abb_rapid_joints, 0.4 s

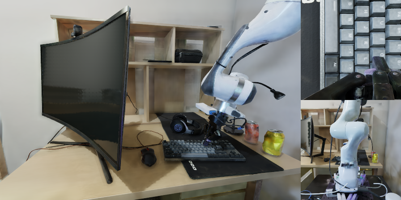R joints -18 22 18 -136 33 157 67, 511 38 57, 7 32 -94, 98 -19 0, 0. Camera 20 398 367, 97 -16 -18, -17 -99 1
MoveAbsJ [-17.6,22.4,17.6,-135.8,33.5,157.3,67.5], vmax, fine, tool0;
g_MoveTo 0.2;

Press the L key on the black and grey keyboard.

MoveAbsJ [-17.3,20.5,18.8,-137.6,34.7,156.7,67.3], vmax, fine, tool0;
g_MoveTo 0.0;
